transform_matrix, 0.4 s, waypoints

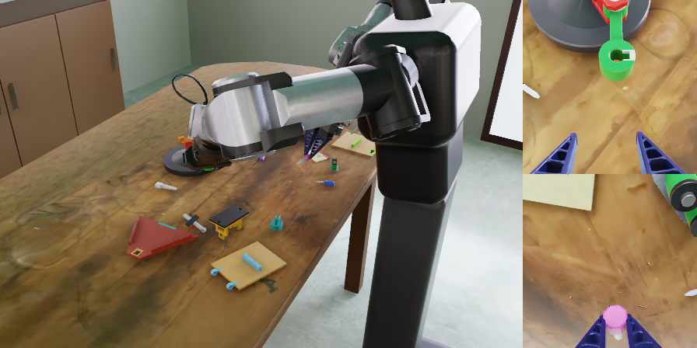R 269 -105 55, 21 34 -92, -94 33 -9, 15. L 436 147 94, 47 -53 -71, -75 -66 0, 43. Camera -241 1130 788, 40 -76 -51, -88 -47 0
right matrix: -0.274 -0.940 0.205 0.269 -0.882 0.330 0.336 -0.105 -0.383 -0.089 -0.919 0.055; gripper: 0.015
left matrix: 0.470 -0.747 0.470 0.436 -0.528 -0.665 -0.529 0.147 0.707 0.001 -0.707 0.094; gripper: 0.043

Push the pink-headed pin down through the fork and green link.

right matrix: 0.147 -0.934 0.326 0.313 -0.934 -0.022 0.357 -0.081 -0.326 -0.357 -0.875 0.071; gripper: 0.000
left matrix: 0.469 -0.748 0.470 0.436 -0.528 -0.664 -0.529 0.147 0.708 0.000 -0.707 0.093; gripper: 0.044
